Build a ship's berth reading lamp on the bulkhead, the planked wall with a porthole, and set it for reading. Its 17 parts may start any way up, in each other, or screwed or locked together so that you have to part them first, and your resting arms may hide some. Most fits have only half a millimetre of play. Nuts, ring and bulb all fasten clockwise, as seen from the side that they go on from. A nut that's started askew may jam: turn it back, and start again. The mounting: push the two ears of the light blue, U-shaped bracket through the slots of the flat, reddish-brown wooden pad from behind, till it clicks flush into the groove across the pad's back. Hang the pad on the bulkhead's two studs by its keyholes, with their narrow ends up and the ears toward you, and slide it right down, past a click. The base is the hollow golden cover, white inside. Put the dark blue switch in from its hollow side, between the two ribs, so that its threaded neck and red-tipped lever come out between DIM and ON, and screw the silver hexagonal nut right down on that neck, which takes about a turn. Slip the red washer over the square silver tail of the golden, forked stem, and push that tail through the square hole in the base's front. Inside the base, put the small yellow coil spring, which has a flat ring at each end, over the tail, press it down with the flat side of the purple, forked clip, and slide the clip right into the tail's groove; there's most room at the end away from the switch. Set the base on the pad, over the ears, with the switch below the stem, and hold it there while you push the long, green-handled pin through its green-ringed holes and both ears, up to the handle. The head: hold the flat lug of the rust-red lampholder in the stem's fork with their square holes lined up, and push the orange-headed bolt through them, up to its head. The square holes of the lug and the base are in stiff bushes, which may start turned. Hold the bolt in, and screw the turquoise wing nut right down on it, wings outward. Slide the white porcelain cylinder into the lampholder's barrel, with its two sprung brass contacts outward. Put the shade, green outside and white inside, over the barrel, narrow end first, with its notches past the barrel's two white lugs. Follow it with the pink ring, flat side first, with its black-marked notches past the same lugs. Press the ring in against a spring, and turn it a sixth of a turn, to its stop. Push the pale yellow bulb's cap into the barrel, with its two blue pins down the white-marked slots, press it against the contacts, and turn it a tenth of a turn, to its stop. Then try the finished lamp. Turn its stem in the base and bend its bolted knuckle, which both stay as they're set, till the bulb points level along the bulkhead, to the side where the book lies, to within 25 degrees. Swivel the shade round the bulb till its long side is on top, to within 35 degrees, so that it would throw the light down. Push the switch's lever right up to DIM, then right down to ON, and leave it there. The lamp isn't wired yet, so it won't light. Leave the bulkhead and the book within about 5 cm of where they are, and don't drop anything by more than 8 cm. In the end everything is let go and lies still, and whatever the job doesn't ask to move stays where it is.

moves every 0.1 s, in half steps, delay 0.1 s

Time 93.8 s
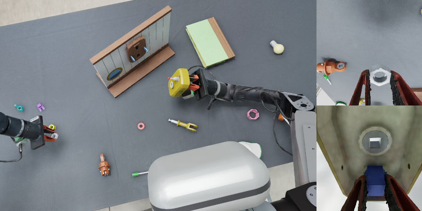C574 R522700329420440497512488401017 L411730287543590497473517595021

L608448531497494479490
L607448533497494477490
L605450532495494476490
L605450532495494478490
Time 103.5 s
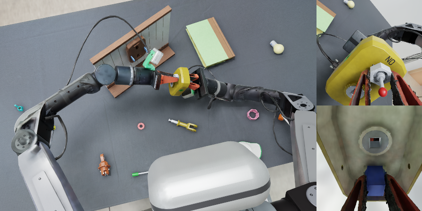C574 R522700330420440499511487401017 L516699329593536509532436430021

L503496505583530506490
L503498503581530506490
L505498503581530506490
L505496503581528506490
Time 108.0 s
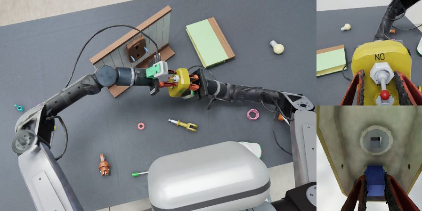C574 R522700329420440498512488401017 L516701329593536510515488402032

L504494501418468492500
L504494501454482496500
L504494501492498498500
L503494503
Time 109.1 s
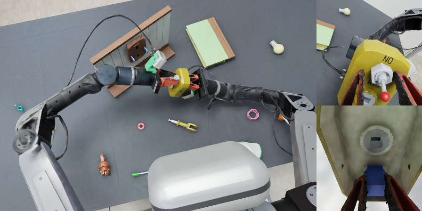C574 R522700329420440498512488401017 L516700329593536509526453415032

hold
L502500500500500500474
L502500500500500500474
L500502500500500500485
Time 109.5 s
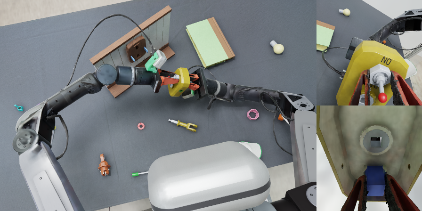C574 R522700330420440498512487402017 L517700329593536509526453415022

L500502500500500500486
L500502500500500500486
hold
hold
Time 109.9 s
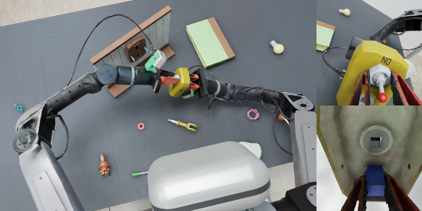C574 R522700330420440498512487402017 L517700329593536509526453415022

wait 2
L500500500532512503490
L500500500564524506490
L500500502572526506490
L500500500500500500490
L500500500500500500490
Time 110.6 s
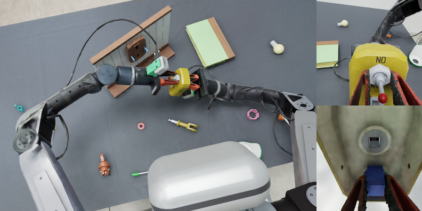C574 R522700329420440498513486402017 L517700329593536508516480403022

L500500502518506500490
L500500502508502500490
hold
hold
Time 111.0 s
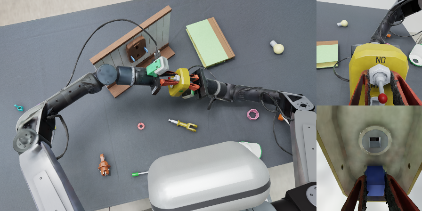C574 R522700329420440498512488401017 L517700329593536508513487402021

L500500502492496500490
L500498502482492500490
L500498502486494499490
hold
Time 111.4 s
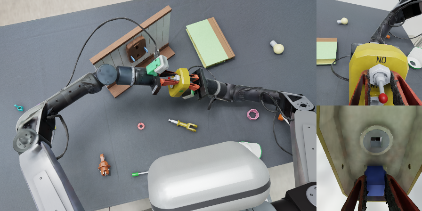C574 R522700329420440498512487402017 L517700329593536508516480403021

hold
hold
L500500500500500500514
L500500500500500500514
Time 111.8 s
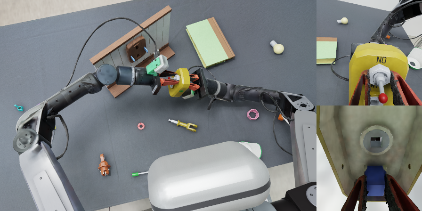C574 R522700329420440498512487402017 L517700329593536508516480403022

L500500500500500500510
L501500496
L501500496
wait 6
L496500499498498502500
L492500500494494501500
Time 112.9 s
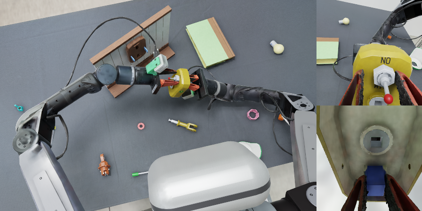C574 R522700329420440497513487402017 L516700330593536509517480404033

L490500498492494500500
L490500498492494500500
L489502502496496501500
L491502504
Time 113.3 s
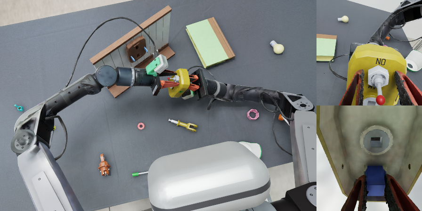C574 R522700329420440497513487402017 L517699328593536509519475405033

L490502506
L490502506
L490502506
L491502504
L493502505
L495502503
L495502503
L497502503
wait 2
L500500500500500500472
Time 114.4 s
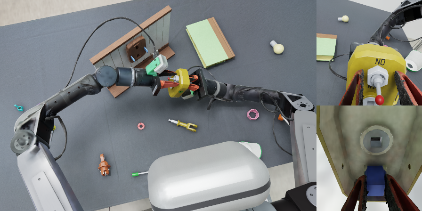C574 R522700329420440498513487402017 L516699328593536509519475405033

L500500500500500500472
L498500498500500500486
L500500500500500500486
L498500502500500500486
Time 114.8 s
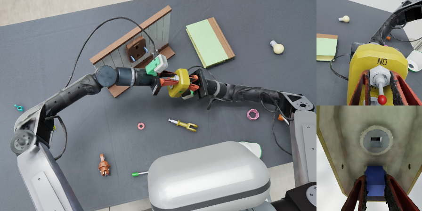C574 R522700329420440497513487402017 L516699329593537510520475405021

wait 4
L500500498514506501490
L500500498528510502490
L500500500532512503490
L500500500500500500490
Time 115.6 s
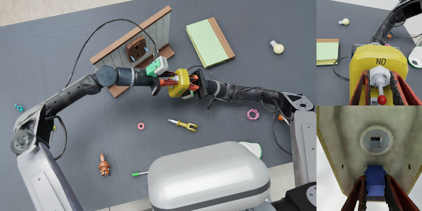C574 R522700329420440497512489401017 L516699329593536510514489402021

L500500500500500500490
L500500500506502499490
hold
hold
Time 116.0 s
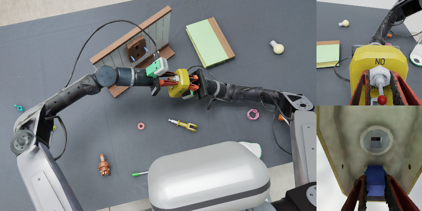C574 R522700329420440497512489401017 L516699329593536509515488402021

hold
L500500502498498500514
L500498502492496500514
L500498500492498500510
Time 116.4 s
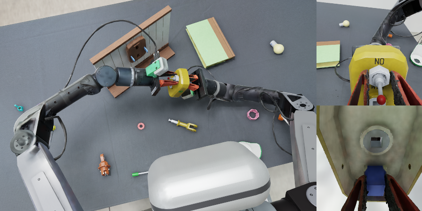C574 R522700329420440498512487402017 L516699329593536510515488402028

R500500492
R502500492
R501500494
R499500496
hold
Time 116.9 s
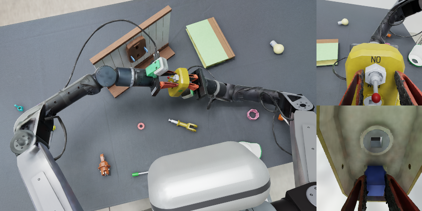C574 R522700330420440498512487402017 L516699328593537509515486402033

hold
hold
L460484497502500500500
R500502502 L420466492506502499500
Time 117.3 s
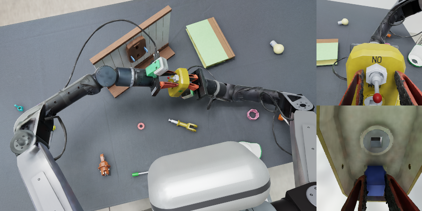C574 R522700329420440498512487402017 L515699328593537508514485402033

R500502502498502498490 L416434499508500500500
R499502504 L437412506506496501500
L473392502
R501500504 L494386499
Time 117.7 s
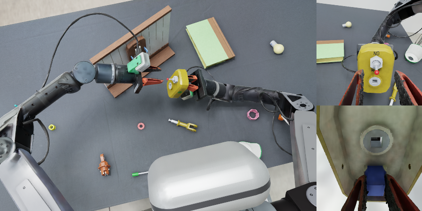C574 R521700328420440497513487402017 L503684328593536510516487402033

R487518503510494482490 L498384500
R474534504519486461490 L500384500
R466534505527484455490 L498428500
R465524509528484459490 L498470500
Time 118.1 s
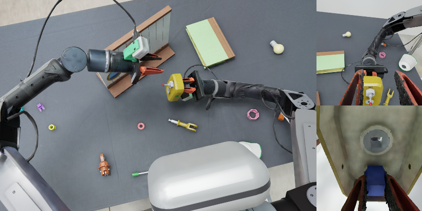C574 R517706327411456487518492402017 L503666328593536510515489402033

R464524506528484459490
R464526506528484459490
R464524504526482459490
R460524505526484459490
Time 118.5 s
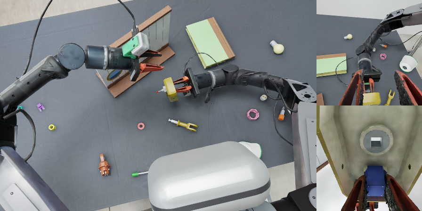C574 R511716326405494468532502405017 L503663328593536510515490402033

R460522505528484459490
R458520503528482459490
R454518502527480461490
R452518501527480461490
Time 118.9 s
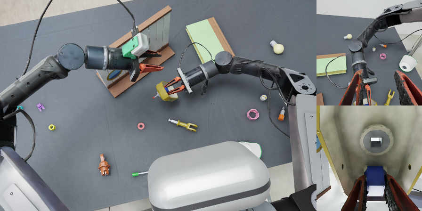C574 R506723326412526459543505410017 L503663328593536510515490402033

R451520499527480461490
R453520500527480461490
R451520499527480461490
R447520498527480461490
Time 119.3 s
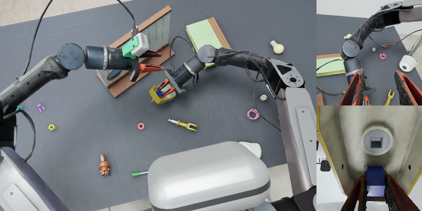C574 R501731325432558455557504418017 L503663327593536510515490402033

R451540497522484468490
R454562496518486475490
R468544495507494487490
R479516491
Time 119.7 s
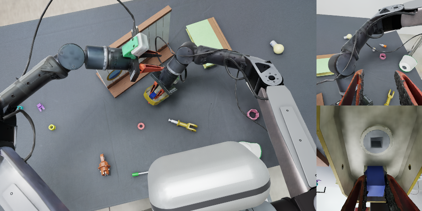C574 R495740326452577459566501425017 L503663327593536510515490402033

R489500493
R495498503
R497498505
R497498505
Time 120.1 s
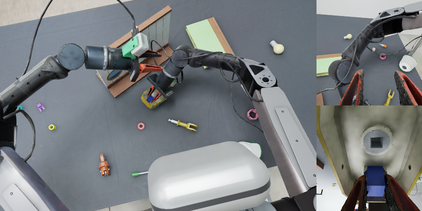C574 R493741324453577458567500426017 L503663327593536510515490402033

R497498503
R497498503
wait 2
R500502502
R500506500
R500510500
R500514498
R500516498
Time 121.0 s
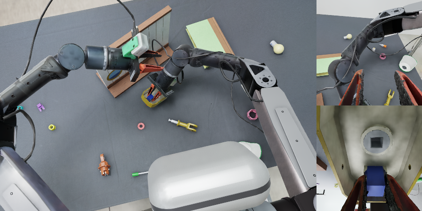C574 R493742325452577459566500425017 L503663327593536510515490402033

R501516496
R499514496
R497514495
R497514495
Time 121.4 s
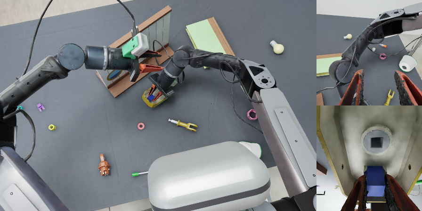C574 R493744325452577459565500424017 L503663327593536510515490402033

R497516493
R499518494
R499522494
R500524492
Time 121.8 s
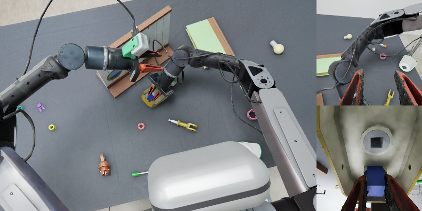C574 R493744326451577458565500424017 L503663327593536510515490402033

R500500500
R500500500500500500490
hold
R502506498
R502506498500500500520
R500506498500500500520
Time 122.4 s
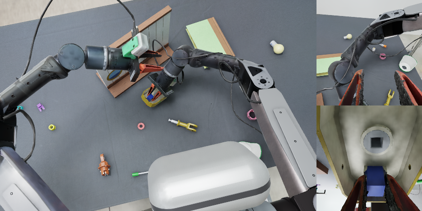C574 R493744326451577458565500424020 L503663327593536510515490402033

R500506498500500500515
R502504498
hold
hold
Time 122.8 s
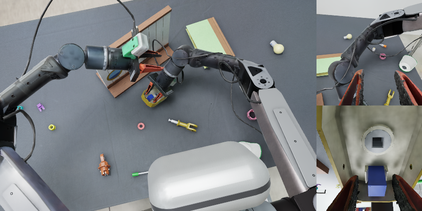C574 R492744326451577458565501424035 L503663327593536510515490402033

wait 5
R521466509506492499500
R543432518512484501500
R548434513524472503500
R549452509536464506500
R541474489536458506500
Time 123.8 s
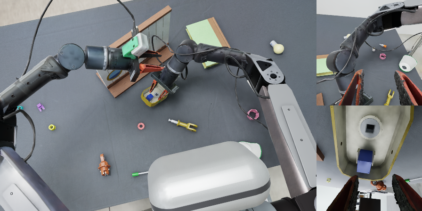C574 R499735326457581461578513439035 L503663327593536510515490402033

R538482478534458506500
R534486477534458506500
R535486479536458506500
R535490479536458506500
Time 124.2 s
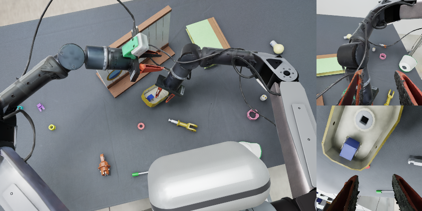C574 R505733320464588469592528471035 L503663327593536510515490402033

R536492477534458506500
R536498477534458506500
R536500475534458506500
R537504474534458506500
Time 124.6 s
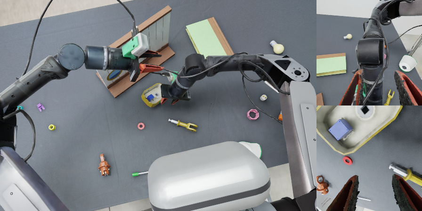C574 R511733315467592481593535509035 L503663327593536510515490402033

R537506474532458505500
R537510472532460505500
R535510471532460505500
R538514470532458505500
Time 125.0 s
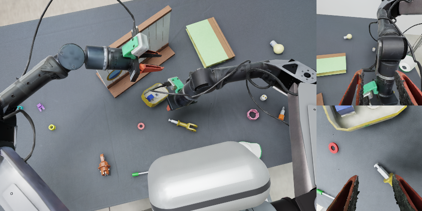C574 R516734311467594492585533541035 L503663327593536510515490402033

R537516472532460505500
R538518470532460505500
R536520467532460505500
R536524467530460505500
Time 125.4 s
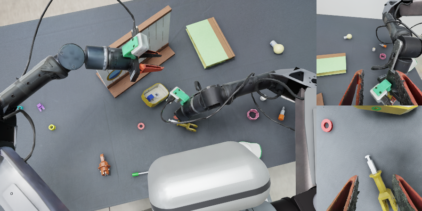C574 R522736306462593505565522573035 L503663327593536510515490402033

R538528468530460505500
R538532468530460505500
R537538463530460505500
R526528475516480504500
